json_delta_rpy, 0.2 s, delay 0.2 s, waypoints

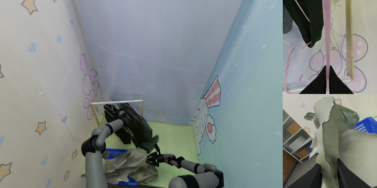R 305 -16 236, -14 99 -3, 78 9 -62, 20. L 577 238 412, 49 58 -65, -77 64 -1, 3. Camera -75 -13 1319, 70 5 -71, 6 -100 -1

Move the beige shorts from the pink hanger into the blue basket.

{"right": {"position": {"x": 6.3, "y": 0.6, "z": -14.7}, "rotation": {"roll": -1.0, "pitch": 5.9, "yaw": 0.1}, "grip": 0.00}, "left": {"position": {"x": 27.8, "y": 48.3, "z": -20.0}, "rotation": {"roll": 0.6, "pitch": 0.1, "yaw": -0.2}, "grip": 0.00}}
